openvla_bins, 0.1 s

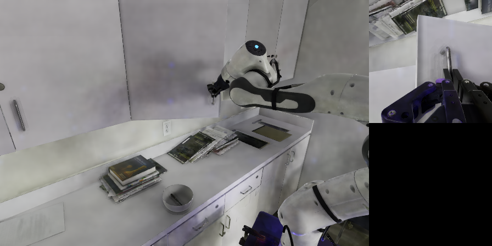R 141 -133 980, -25 33 91, -95 11 -30, 9. Camera 859, 0 -92 -38

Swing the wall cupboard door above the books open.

125 135 110 128 132 130 1
